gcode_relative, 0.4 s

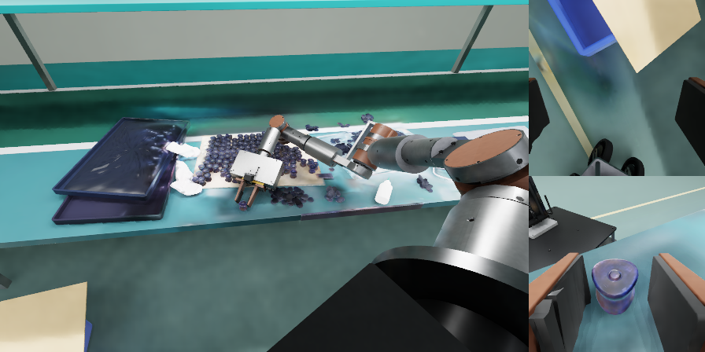R 572 -288 24, -46 78 -42, 86 51 0, 31. L 563 459 -35, 24 2 -97, 64 -76 15, 72. Base. Head -35 43. Camera 138 -45 582, 59 -43 -68, -58 -81 0

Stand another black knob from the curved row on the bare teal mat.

T1 G91 G1 X-2.7 Y0.2 Z20.4 A-0.4 B0.3 C0.2 S30.7
